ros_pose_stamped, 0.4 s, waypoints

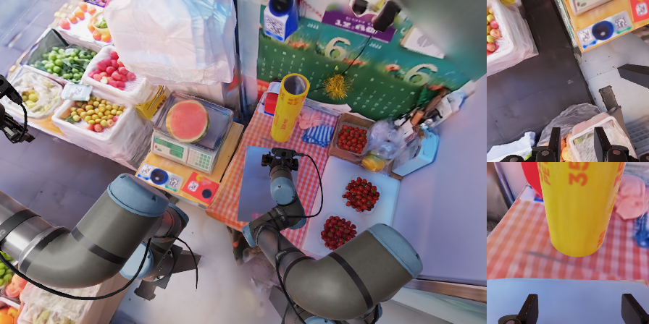R 559 -13 76, 69 15 -71, 22 -98 0, 76. L 225 709 401, 1 0 -100, -39 -92 0, 33. Camera 127 -16 1126, 31 12 -94, 35 -94 0
right_pose: {position: {x: 0.5588, y: -0.0129, z: 0.0758}, orientation: {x: -0.919, y: -0.103, z: -0.378, w: 0.042}}
right_gripper: {position: 0.0762}
left_pose: {position: {x: 0.2251, y: 0.7086, z: 0.4008}, orientation: {x: -0.980, y: 0.198, z: -0.005, w: 0.000}}
left_gripper: {position: 0.0333}

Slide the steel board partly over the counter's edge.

right_pose: {position: {x: 0.5641, y: -0.0008, z: 0.0553}, orientation: {x: -0.919, y: -0.102, z: -0.378, w: 0.042}}
right_gripper: {position: 0.0760}
left_pose: {position: {x: 0.2250, y: 0.7087, z: 0.4011}, orientation: {x: -0.980, y: 0.198, z: -0.005, w: 0.000}}
left_gripper: {position: 0.0336}
